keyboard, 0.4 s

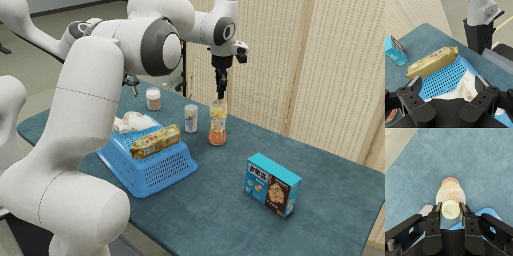R 103 529 1037, 0 100 0, 7 0 -100, 28. L -244 514 953, 38 60 -71, -92 30 -24, 85. Camera 754, 0 55 83, 100 0 0

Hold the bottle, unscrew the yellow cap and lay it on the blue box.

R> r20 x27 L> a1 r5 s1 k7 q6 x1
